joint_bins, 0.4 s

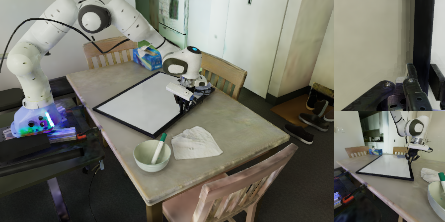R joints -20 49 -2 -89 9 131 -51, 631 -240 34, -7 11 -99, -36 93 13, 20. Camera -48 -1231 822, 42 72 -55, 86 -51 0

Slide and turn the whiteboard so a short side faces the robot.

131 111 122 94 132 148 152 0
